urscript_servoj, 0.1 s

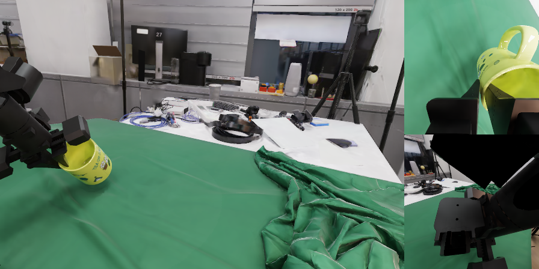R joints 26 106 59 -11 12 -25, 399 157 93, 56 4 -83, 62 -68 39, 3. Camera 85 -298 352, 87 34 -34, 38 -92 6
servoj([0.4619, 1.8518, 1.0242, -0.1884, 0.2172, -0.4400])
rq_move(246)

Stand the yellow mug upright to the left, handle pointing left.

servoj([0.4876, 1.9745, 1.3171, -0.5455, 0.2039, -0.6338])
rq_move(255)
